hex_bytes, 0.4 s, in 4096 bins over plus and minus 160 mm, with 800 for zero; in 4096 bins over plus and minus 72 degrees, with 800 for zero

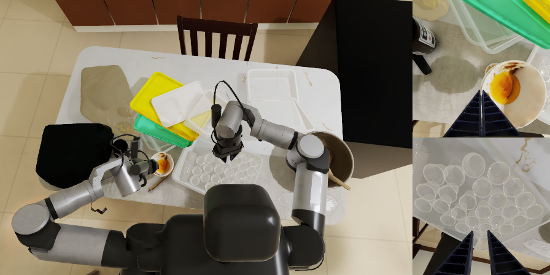R 93 1061 262, 0 98 -21, 94 8 34, 24. L -242 1070 242, 7 92 38, 99 -11 10, 3. Camera 1204, 0 95 32, 100 0 0

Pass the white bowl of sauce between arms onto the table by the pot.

751B2572187578A8DEC4679CD868EC7CD7F0886FFF
